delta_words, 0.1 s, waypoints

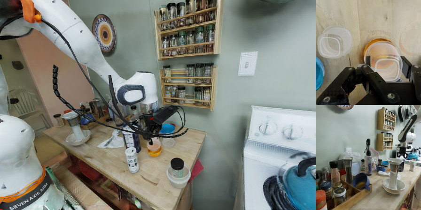R -53 391 537, 1 100 1, -60 1 -80, 53. Camera 482, -3 35 94, 100 9 0

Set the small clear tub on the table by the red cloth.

R left 9 up 21 near 4 cw 1 tipleft 1 close 41
